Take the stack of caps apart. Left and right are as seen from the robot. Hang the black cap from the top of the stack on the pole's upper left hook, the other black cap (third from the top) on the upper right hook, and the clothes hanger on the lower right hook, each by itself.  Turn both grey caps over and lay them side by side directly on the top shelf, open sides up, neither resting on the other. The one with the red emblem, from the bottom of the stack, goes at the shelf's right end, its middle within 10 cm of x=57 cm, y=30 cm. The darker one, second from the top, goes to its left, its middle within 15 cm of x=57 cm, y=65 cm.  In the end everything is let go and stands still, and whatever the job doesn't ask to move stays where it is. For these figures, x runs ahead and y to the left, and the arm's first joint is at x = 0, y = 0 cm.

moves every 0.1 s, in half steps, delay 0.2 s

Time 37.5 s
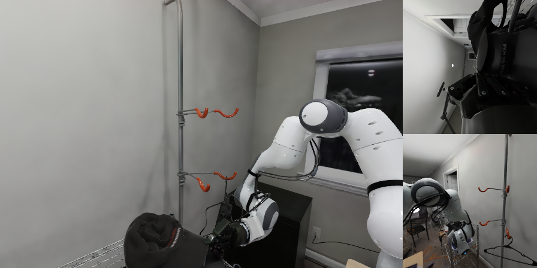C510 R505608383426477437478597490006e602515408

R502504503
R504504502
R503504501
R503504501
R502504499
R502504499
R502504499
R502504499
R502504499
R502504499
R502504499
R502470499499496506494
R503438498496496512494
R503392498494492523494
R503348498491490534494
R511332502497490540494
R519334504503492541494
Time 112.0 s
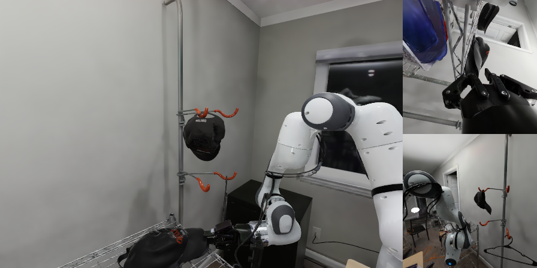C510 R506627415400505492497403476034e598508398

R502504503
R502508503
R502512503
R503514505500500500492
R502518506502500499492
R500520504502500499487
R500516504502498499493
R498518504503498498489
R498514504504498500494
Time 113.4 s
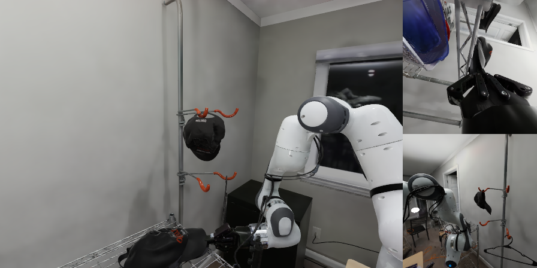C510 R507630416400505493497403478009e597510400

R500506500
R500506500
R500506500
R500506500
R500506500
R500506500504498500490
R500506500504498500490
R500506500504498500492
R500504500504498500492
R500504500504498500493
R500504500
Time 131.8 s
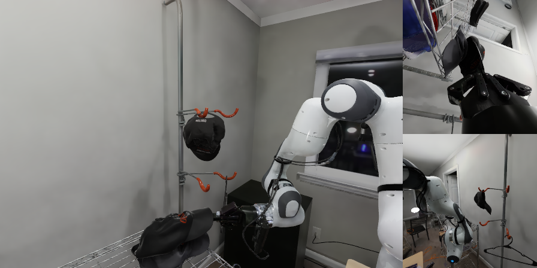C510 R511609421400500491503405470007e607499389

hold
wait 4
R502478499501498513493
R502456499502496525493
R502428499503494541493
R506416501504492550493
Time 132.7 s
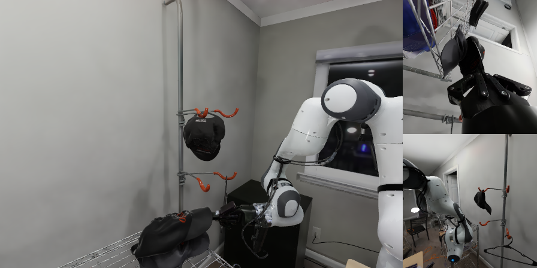C510 R511608421400498490505405470007e607499389

R521418503505492552493
R534424504503492553493
R561430506501490549493
R584432508497488547493
R603430512494488547493
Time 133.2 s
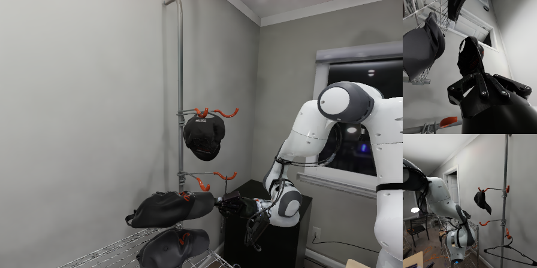C510 R514590419406469483535411471006e609501394

R614428515494488547493
R620426516493490548493
R621426515492490546493
R621426517492490546493
R622426519490490547493
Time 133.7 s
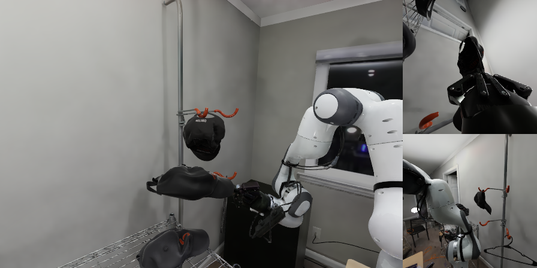C510 R533575421420445477559422480006e613504400

R623426525491492549493
R625428531488494548493
R615438538489496545493
R607446540488500541493
R593456540489500535493
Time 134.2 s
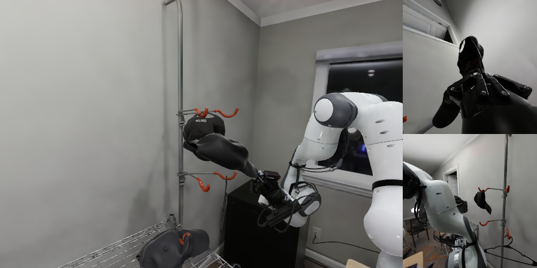C510 R552561423436427475577437488006e618507405

R590462547491502534493
R590464551489504535493
R587468553491506534493
R587472561488510534493
R586476571488514534493
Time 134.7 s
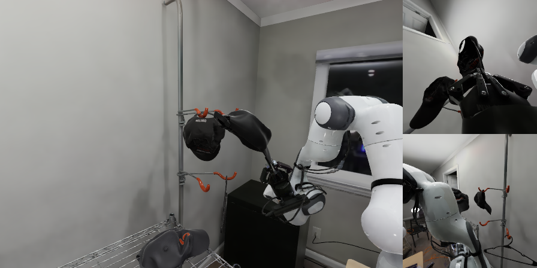C510 R568551430453414479588454491006e622509409

R579478575488518534493
R576484582487522535493
R575488587487524535493
R572494582487524532493
R570500586486526530493
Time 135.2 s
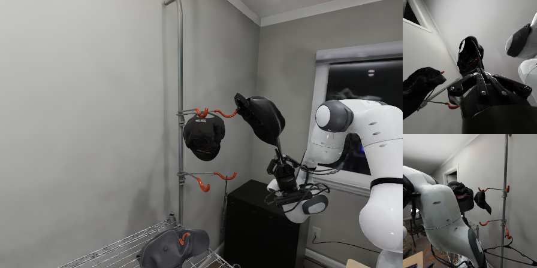C510 R580546442465407487593467485006e626512412

R570506590486530530493
R564508580487528528493e541536533
R562514581485530529493e545538533
R559518588482534528493
R547520577485530521493
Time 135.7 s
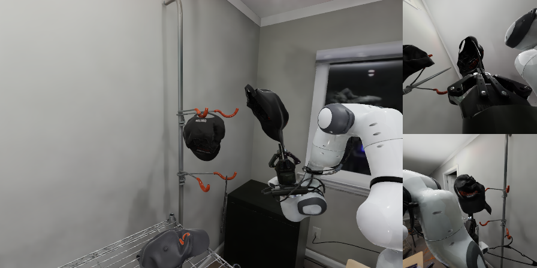C510 R588544456477403498594478474006e631516416

R538526580481530519493
R530528580479532519493
R524526568480528517493
R518528562479526516493
R514530558478524514493
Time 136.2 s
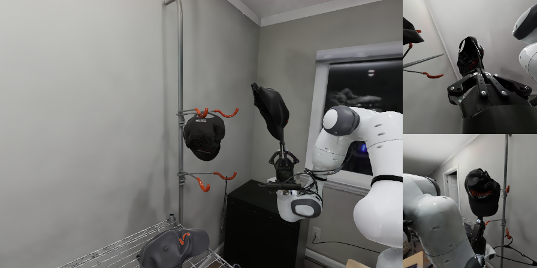C510 R594545469488401511591484461006e637519418

R512530556477524512493
R514528543480520510493
R513528535482518509493
R512528530483516506493
R510528527483516506493
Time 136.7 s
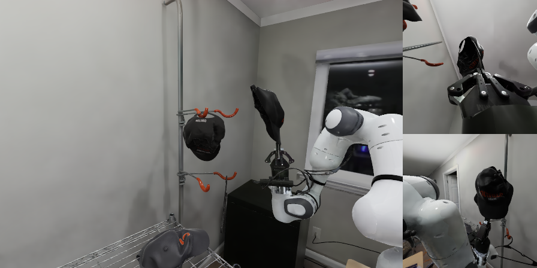C510 R593547476494402521588485454006e639521419

R509528525483516506493
R508528523483516506493
R508528523483516506493
R509528521483514506493
R511526514486512504493
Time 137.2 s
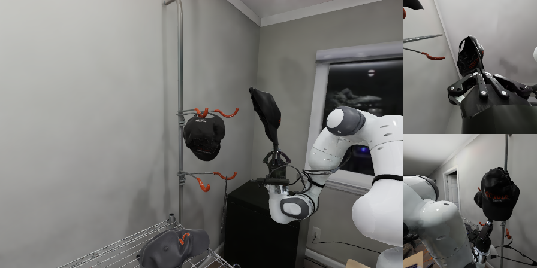C510 R591549481497404529585483451006e640522420

R515522509491510504493
R517520508492510503493
R519520507492510503493
R516520506492510503493
R512518504494508502493
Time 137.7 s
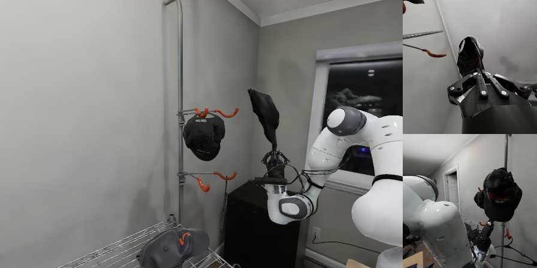C510 R591550482499405532585482450006e640522420

R508512502497506502493
R504504500
hold
R502496496
R502496496
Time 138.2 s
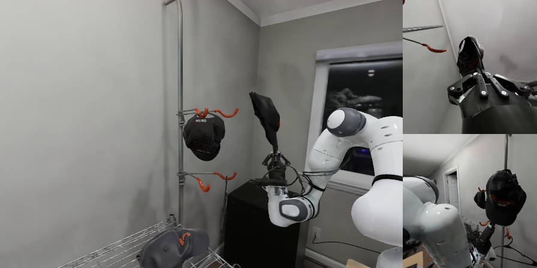C510 R593553483501406535583481448006e641523421

R502496496
R502496496
R501496497
hold
hold
hold
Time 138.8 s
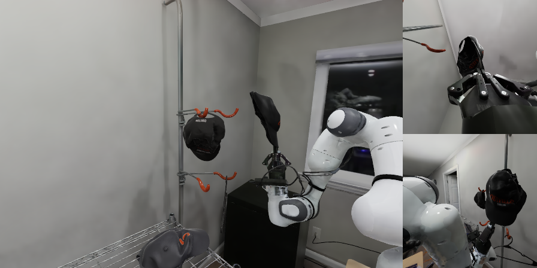C510 R593552483501406535583481447006e640523421

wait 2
R476512515501502497493
R455524529498504494493
R451528534498504494493
R443536541496504493493
R444540543496504493493
R449538542496504493493e487542528
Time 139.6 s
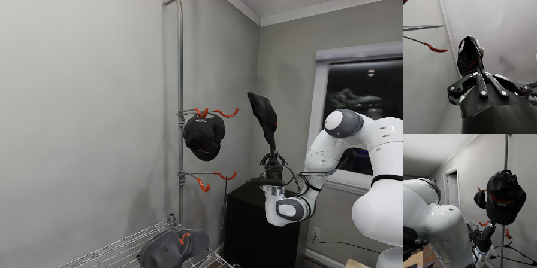C510 R588554485501406535581481445006e639526423

R456540538497502492493e490542525
R464538533498500494493
R470536527498500494493
R473532520498498494493
R472530516500496493493
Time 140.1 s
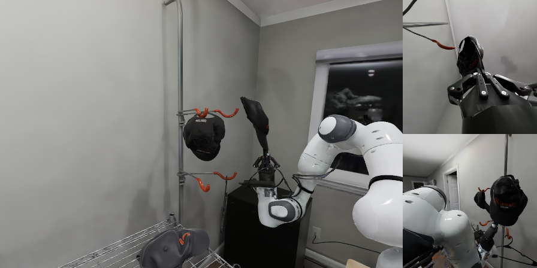C510 R583558490501407536579479443006e636531426

R473528513500496493493
R473528510500496493493
R473530510500496493493
R477526508502496492493
R478520507503496493493
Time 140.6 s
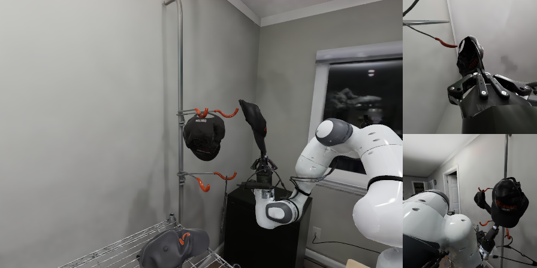C510 R581562492502407537579478442006e635534428

R482516505503494493493
R483512504503494493493
R485512503502494492493
R485512503500496493493
R486510504501496494493
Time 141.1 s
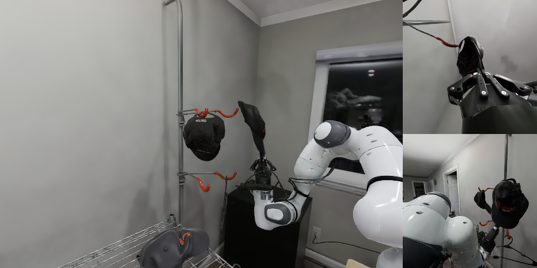C510 R580563492501407537579478443006e635536429

R489506502
R492504503
R496502500
hold
hold
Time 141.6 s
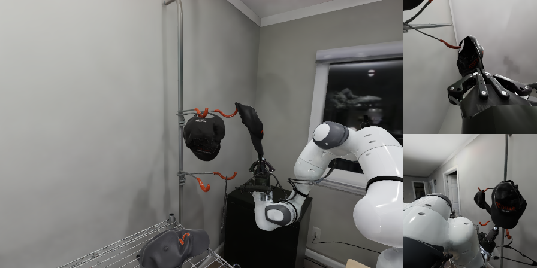C510 R578564493498407536580477444006e634537430

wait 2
R495506503
R487514506498502501493
R480524510
R478530510
R480534510
R484534508
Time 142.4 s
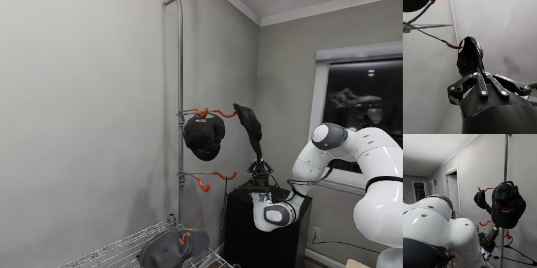C510 R576567493498407537579476444006e633539430

R488530508
R494520506
R497516502
R497514502
R496516500
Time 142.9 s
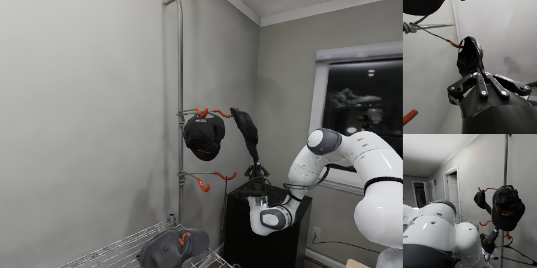C510 R573572494498407538579476444006e630544432

R496516500
R497514499
R499510498
R501504497
R502500496
